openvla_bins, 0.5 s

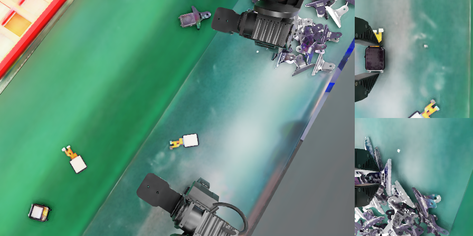R 279 -213 717, 46 -13 88, 27 -92 -28, 21. L 36 198 658, 0 19 98, 54 -83 16, 49. Camera 707, 0 -19 -98

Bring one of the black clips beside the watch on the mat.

98 138 98 126 127 123 34 127 128 109 148 131 163 133
